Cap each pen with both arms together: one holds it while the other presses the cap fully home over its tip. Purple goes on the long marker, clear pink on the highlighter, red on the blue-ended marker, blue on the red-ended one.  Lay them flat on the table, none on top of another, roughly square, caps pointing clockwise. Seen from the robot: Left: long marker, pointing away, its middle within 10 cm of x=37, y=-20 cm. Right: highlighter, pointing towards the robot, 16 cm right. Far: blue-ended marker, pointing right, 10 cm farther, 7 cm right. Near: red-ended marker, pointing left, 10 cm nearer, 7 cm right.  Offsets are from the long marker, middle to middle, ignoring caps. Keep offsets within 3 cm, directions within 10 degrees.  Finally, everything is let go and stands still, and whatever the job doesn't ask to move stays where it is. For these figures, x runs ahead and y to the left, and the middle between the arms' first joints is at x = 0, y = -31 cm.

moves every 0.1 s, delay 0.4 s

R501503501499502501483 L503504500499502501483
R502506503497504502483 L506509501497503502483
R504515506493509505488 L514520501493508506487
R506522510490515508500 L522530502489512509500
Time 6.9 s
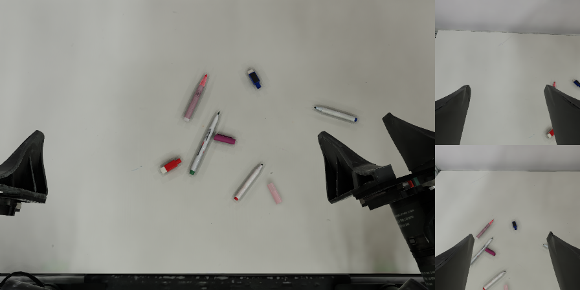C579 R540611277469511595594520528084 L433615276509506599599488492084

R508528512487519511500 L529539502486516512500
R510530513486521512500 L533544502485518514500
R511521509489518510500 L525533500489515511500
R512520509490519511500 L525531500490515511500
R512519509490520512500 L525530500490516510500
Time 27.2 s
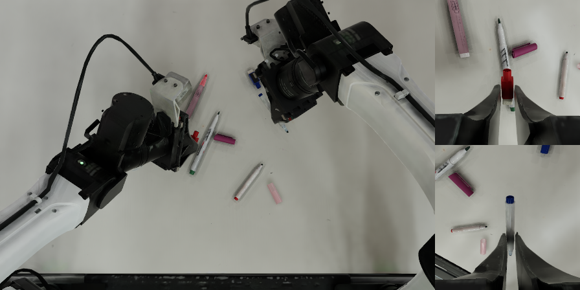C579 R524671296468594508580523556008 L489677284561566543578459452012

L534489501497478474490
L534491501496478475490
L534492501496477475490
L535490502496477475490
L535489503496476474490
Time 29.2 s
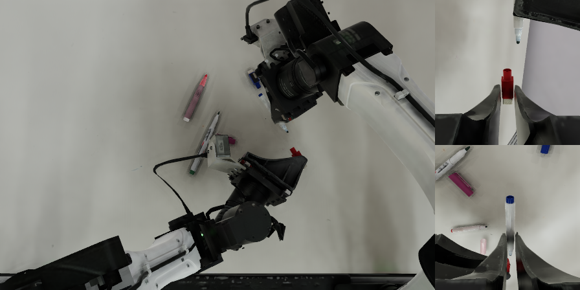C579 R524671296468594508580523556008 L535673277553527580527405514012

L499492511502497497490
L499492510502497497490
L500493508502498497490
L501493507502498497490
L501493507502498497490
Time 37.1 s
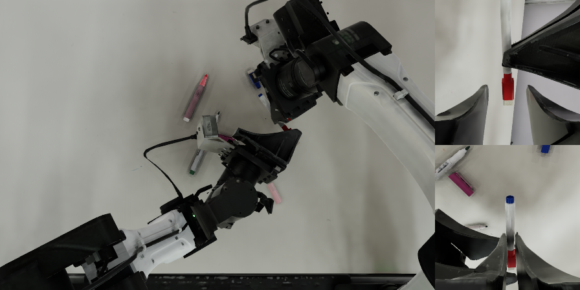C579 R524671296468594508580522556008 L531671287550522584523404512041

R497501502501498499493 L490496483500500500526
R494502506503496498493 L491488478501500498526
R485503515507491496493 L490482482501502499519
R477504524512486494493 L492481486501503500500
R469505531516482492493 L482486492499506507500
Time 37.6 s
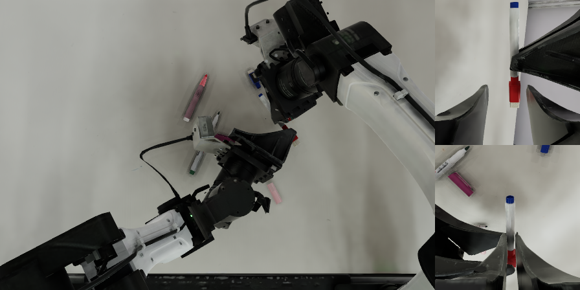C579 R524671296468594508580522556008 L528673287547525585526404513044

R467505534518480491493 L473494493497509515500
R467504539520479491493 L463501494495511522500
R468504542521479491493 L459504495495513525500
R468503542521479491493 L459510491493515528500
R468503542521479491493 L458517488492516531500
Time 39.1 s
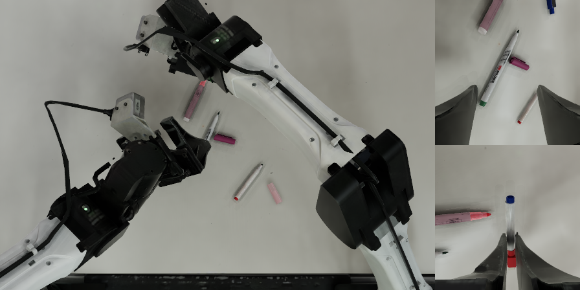C579 R494678325480590540528466590008 L485674282535565567582444513067

R488503517509493496493 L471497494494514519500
R491503513507496498493 L477495495496512515500
R492502510505498500493 L483493498497511512500
R493504507504499500493 L487491500498509510500
R493505506503499501493 L491488502499508507500
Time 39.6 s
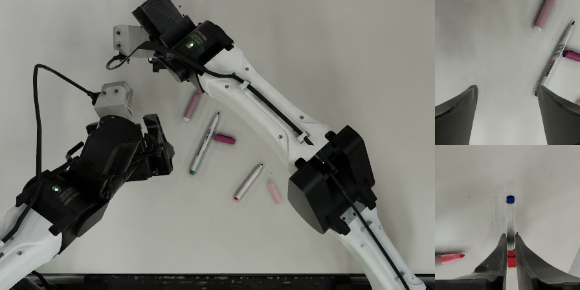C579 R485681335479584549504450587008 L468676281520580557596473504067

R493506506503499501493 L493488503500506506500
R493504506503499501493 L494489504500505505500
R493504506503500501493 L495489504501504504500
R493504506503500501493 L495489506501504504500
R493505506503500501493 L494489506501503504500
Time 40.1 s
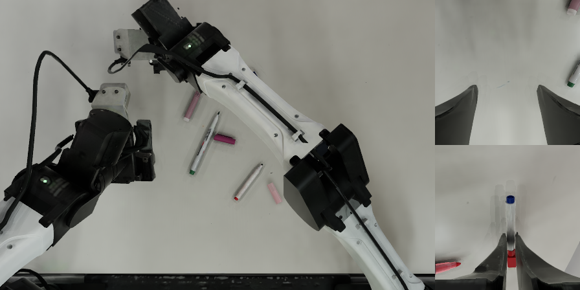C579 R485684336480584550501449586008 L460677279513585551599488496067

R494502505503500501493 L496488507501503503500
R493499505504500502493 L499488507502502502500
R493497506504500502493 L502488507
R493498506504500502493 L503489507
R494498505503500502493 L504489507
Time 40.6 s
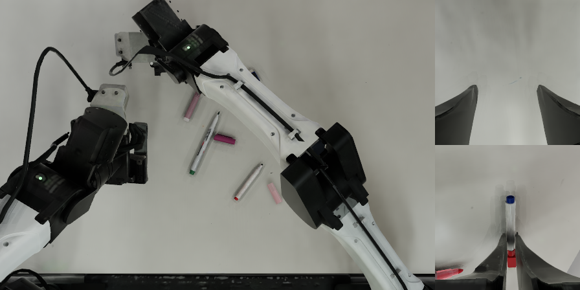C579 R485687336481585549500450587008 L456677278509587548599495491067

R494498505503500502493 L504489507
R494498504503500501493 L504490506
R495499504 L503494503
R497500502 L501498500
R499500502
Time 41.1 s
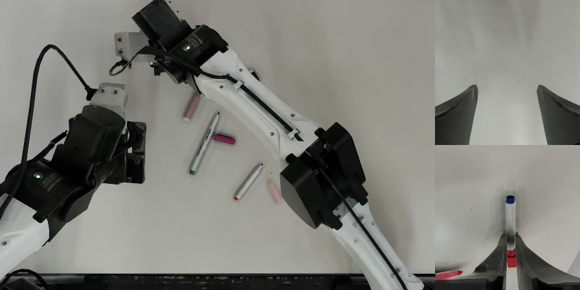C579 R485686336480585549500450586008 L456676279508587549599496490067

R501498501
R501499501
hold
hold
hold
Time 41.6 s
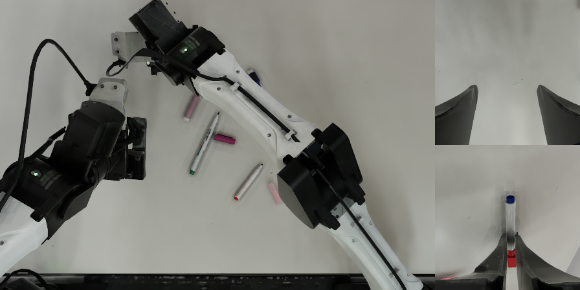C579 R483686337480583551501448585008 L456675280508586550599496490067

hold
R501502500 L495499503500498500500
R501504500 L490499505500495500500
R501505499 L478499509500491500500
R501505499 L466500513500486500500
R501505499499500500526 L466501512500486500500
R501505499499500500526 L473500509500489500500
R501505499499500500523 L486501504500494500500
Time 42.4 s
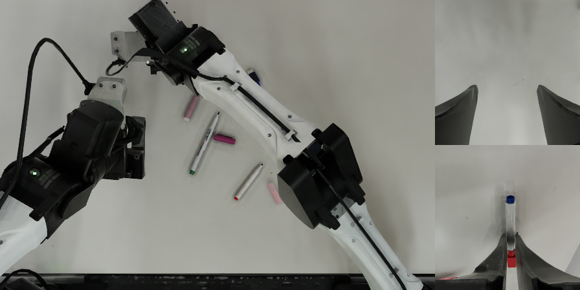C579 R483686337479583552501447585008 L456674280508586550599496490067

R501507495 L494500502
R501503495498499500500 L498501501
R500498496499499501500 L498500500
R500487497500500502500
R499476497501500504500
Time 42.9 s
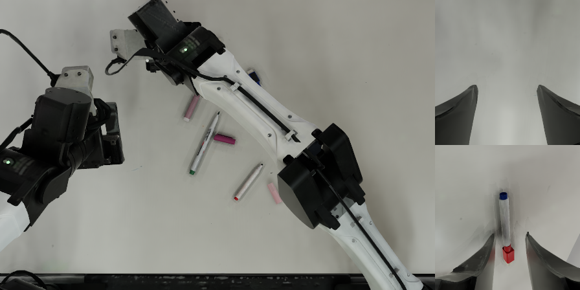C579 R483685338480582554501445584032 L445674284500586551600496505067

R499470497502500504500
R499464497502500505500
R502465487499501506535
R506466478496503507535
R511469465492505508525
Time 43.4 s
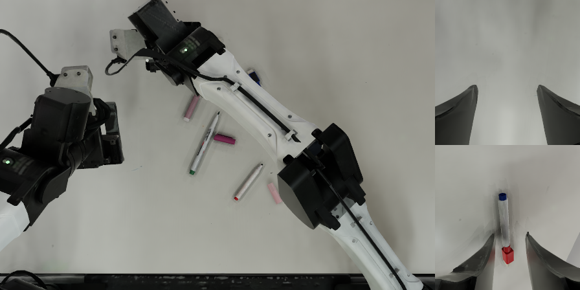C579 R483685339479581554501445583032 L445674285500586551600496506067

R514477457488506508500
R512480456488506509500
R510478455487507510500
R509477453487507510500
R509477453487507510500
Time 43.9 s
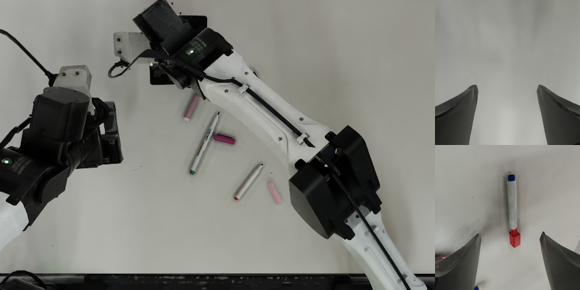C579 R486682332479584550503450587067 L445674285500586551600496506067

R511479450486507509500
R512481449485508509500
R512483450485508509500
R508484463489506507500
R506484467490505507500
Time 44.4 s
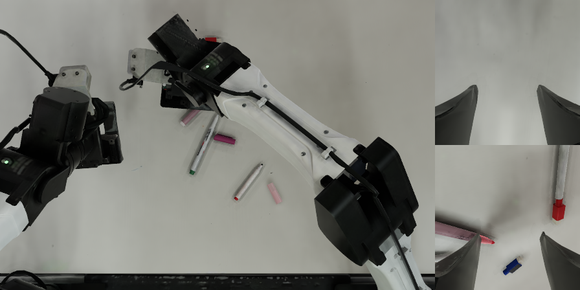C579 R492682316477590536512466593067 L445674285500586551600496506067

R505485470492504506500
R507487468491504506500
R506485470492504505500
R503483475494504506500
R503483478495503505500
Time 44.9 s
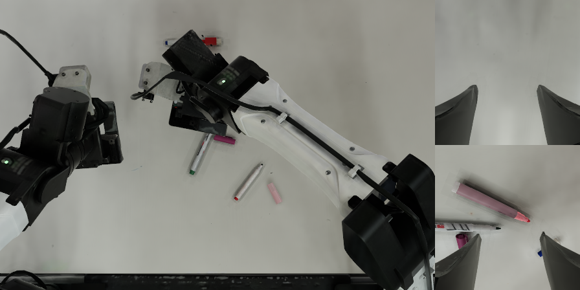C579 R497681303474593524520481596067 L445674285500586551600496507067

R502485482496502504500
R501485485497502504500
R502486485497502504500
R503487483496502503500
R503486483496502504500
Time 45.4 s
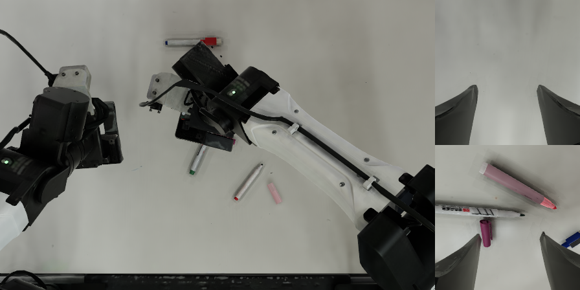C579 R499681296472594518524489597067 L445674285500586551600496507067

R501485485497502504500
R501485487497502503500
R500485489498501503500
R500485491499501503500
R500485492499501503500
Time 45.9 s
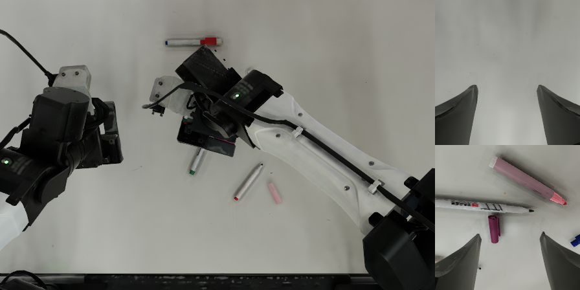C579 R500681293471595515525493596067 L445674285500586551600496507067

R500485492
R500485492
R500487493
R500492494
R501499496
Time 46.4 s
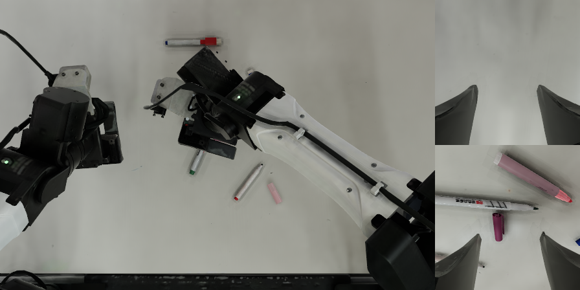C579 R500681292471595514526494596067 L445674285500586551600496507067

R502505498
R502505499
R500504501
R500503501
R500503501
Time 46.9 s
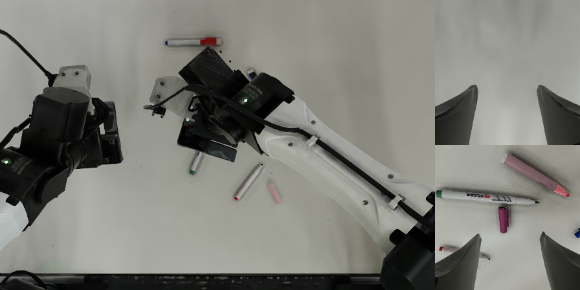C579 R500676290468594514527495596067 L445674285500586551600496507067

R500503501
R500503501
R500503501
R500503501
R500503501
R500503501
R500503501
R500503501
R500503501
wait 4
R496502501500500500463
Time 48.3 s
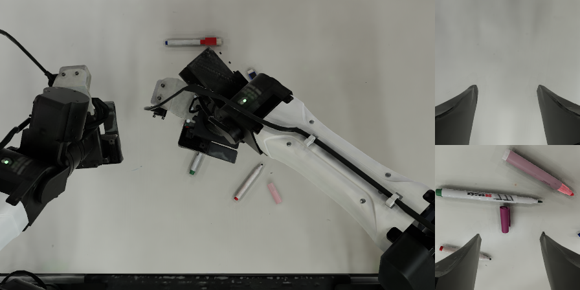C579 R500677289469594513527496596067 L445674285500586551600496507067

R493505501500500499463
R494512500498500498473
R495514500498500497500
R495509501
R496504503500501499500
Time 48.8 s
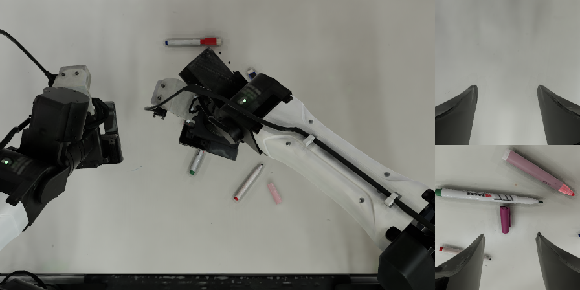C579 R500678289469594512527496596045 L445674285500586551600496507067

R495501504
R495502504500501500500
R496504504500500499500
R496503503
R496501504501500500500
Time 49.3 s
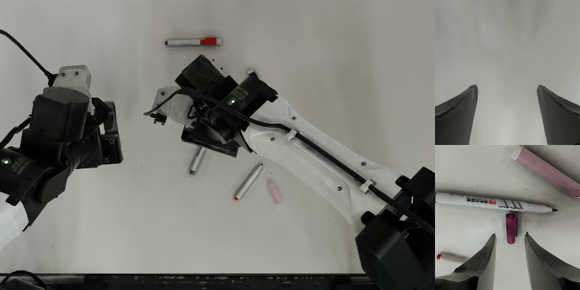C579 R501684287474596508526500596031 L445674285500586551600496507067

R495499504501500500500
R495499504
R495499504
R496498504
R496498503
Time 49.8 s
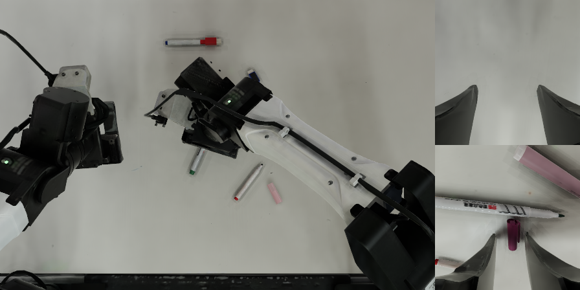C579 R501688287476597506527501596031 L445674285500586551600496507067

R496499503
R497499503
R498499502
hold
hold
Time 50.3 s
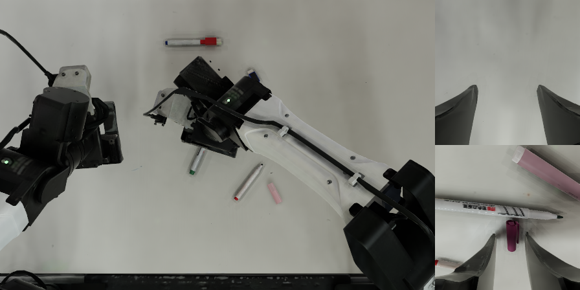C579 R501688287475597506527501596031 L445674285500586551600496507067

hold
hold
R500499500500501500470
R500499500500501500470
R500499500500501500481
R500499500500500500488
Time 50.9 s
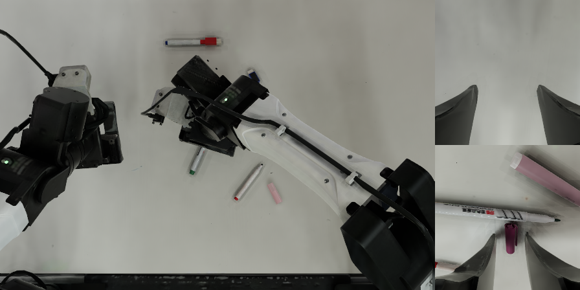C579 R500688288475597506526500596031 L445674285500586551600496507067

R500499500500500500488
R500499500500500500488
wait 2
R499493501501500501490
R499488501502500502490
R497477503504500504490
R496466504506500506490
R495460505508500508490
R495454505509501509490
R497460504507504510490
R500471501504508511490
R504482498500514513490
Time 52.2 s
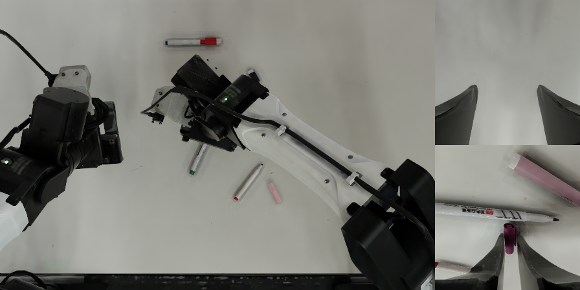C579 R500687288475597507527500596013 L445674285500586551600496507067

R507490494497518515490
R508490493496521518490
R507487497497523520490
R505484499498524522490
R502483499498524523490
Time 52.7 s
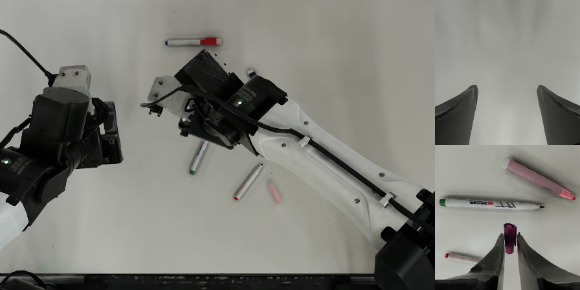C579 R498678289467594514534498594013 L445674285500586551600496507067

R502484499498524523490
R502485499497524523490
R502485500497524523490
R502485500498524523490
R502485500498524522490
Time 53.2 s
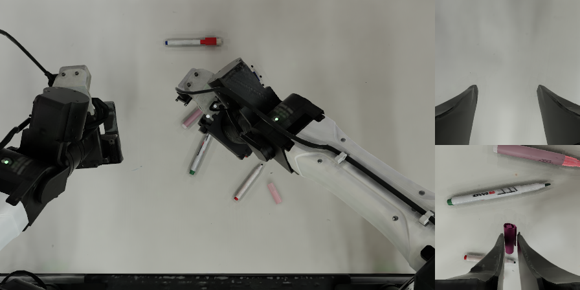C579 R503678286459589518555509583013 L445674285500586551600496507067

R503484500498524522490
R503484501499524522490
R504484502499525523490
R504485502499525522490 L507501501500502500500
R505484503499525522490 L514501501500504500500
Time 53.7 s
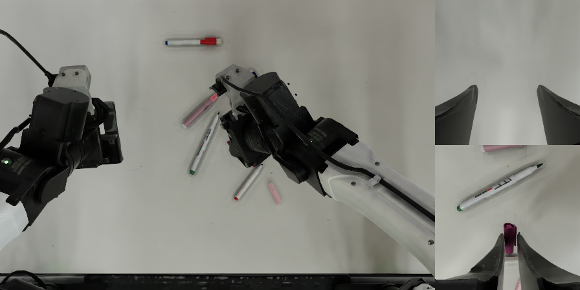C579 R506677283448581528575527560013 L445674285500586551600496507067

R505484504500524521490 L529502502500509500500
R506485505501522519490 L542502503500512500500
R506485506502520516490 L545502506500513500500
R506486507502518515490 L548497511502512499500
R507487506502518515490 L550493516504512498500
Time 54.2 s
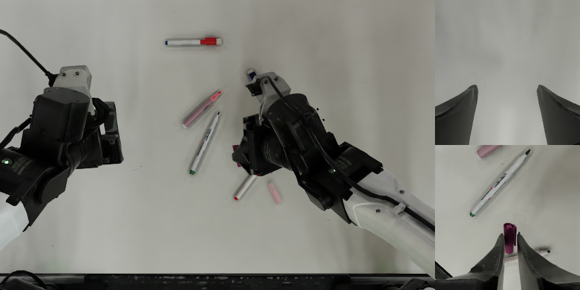C579 R508676280443572538582546535013 L446674284500586551600496505067

R508488505501518515490 L554492516505512497500
R510489504501519514490 L557493515504513497500
R509488505502519514490 L558494515504513497500
R509488504502519514490 L558494515504514497500
R509488503502518514490 L557495513504514497500
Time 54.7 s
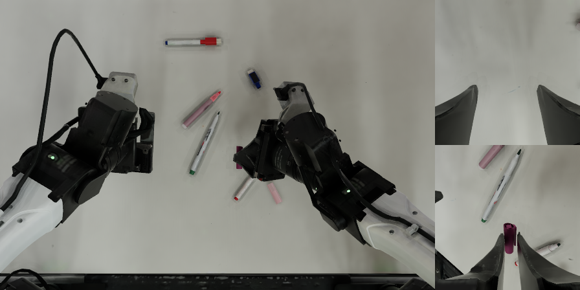C579 R509675279442566548579559515013 L460677283507588546599498488067

R508488503502517514490 L553495512504513496500
R508489503502516513490 L548494511503512496500
R506489502503514511490 L542494510503511496500
R507490501502515512490 L538494509503510497500
R508490500502516512490 L534495507503510497500
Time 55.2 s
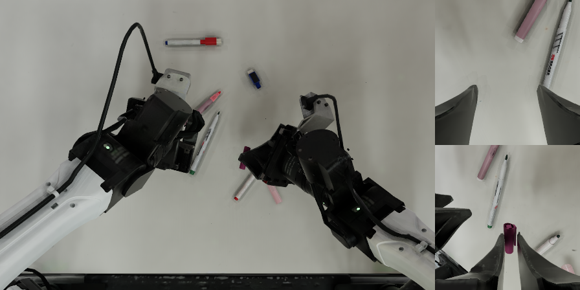C579 R512674279445561557573569496013 L478678284514588545596498473067

R509490500502516512490 L531496506502509497500
R507491501503512510490 L525496505502507497500
R508490501502515511490 L521495506502506497500
R510491500501518513490 L518495505502505497500
R510492499501516512490 L517494505502504497500
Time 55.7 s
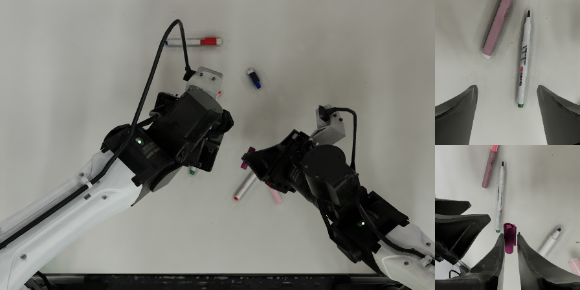C579 R514674278449557564563575483013 L487678286519588544593498464067

R511492500501518513490 L517495505502504497500
R512492501501520514490 L517495505502504497500
R512492500501518513490 L515496504502504497500
R512492501502516511490 L510497503501502498500
R510492504503511508490 L504498502
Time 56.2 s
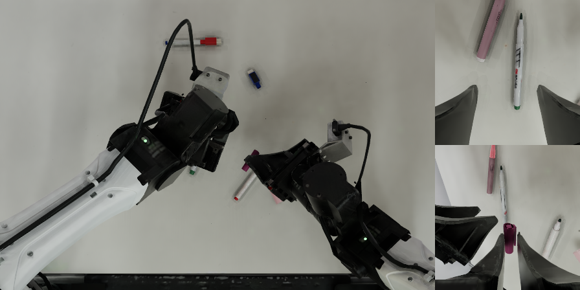C579 R515673277454555570552581471013 L489678286520588544592498462067

R508494503504508505490 L502499501
R507496501504505503490
R507497500503503502490
R507497500503503502490
R506497501503502502490
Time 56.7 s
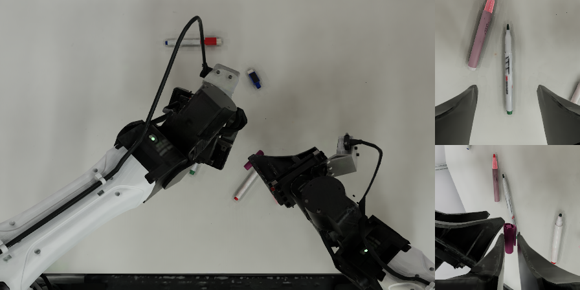C579 R517672277461552576538584462013 L493677287523586545591497459067

R503496501503501501490
R502497502
hold
hold
hold
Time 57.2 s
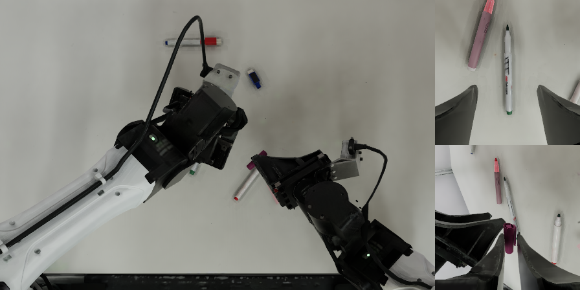C579 R518671276462550578535586462013 L493677287523586545591497459067

R500502499
R500502499
R500502499
R500502499
R500502499
R500502499
R500502499
R500502499
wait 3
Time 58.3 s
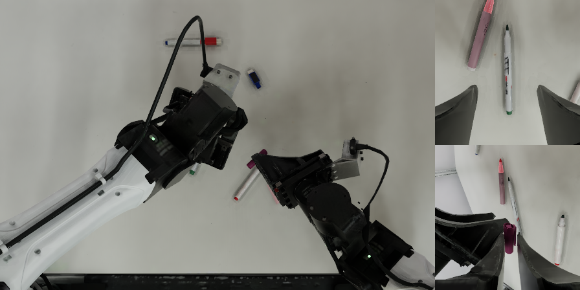C579 R518670277462548579534587464013 L493677287523586545591497459067

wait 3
L504503504499500501461
L508506509499499501461
L508513508497499503472
L504516504496499503500
L500513500497499503500
L498511498497499503500
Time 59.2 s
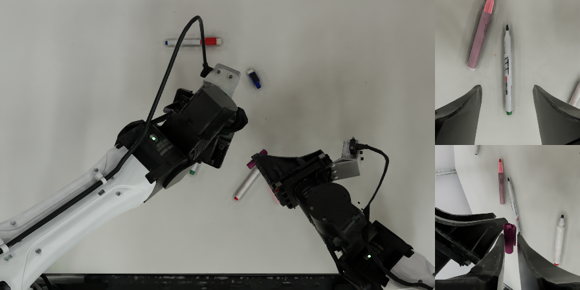C579 R518670277462548579534587464013 L494677288523586545591497459043

L498509498497499503500
L498509498497499503500
L498509498497499503500
L498507498498499502500
L498506499498499502500
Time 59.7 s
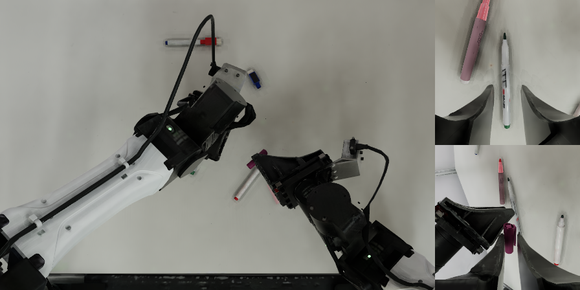C579 R518670277462548579534587464013 L495683289520589542591498460028

L497506499498500502500
L498505499
L498503499
hold
hold
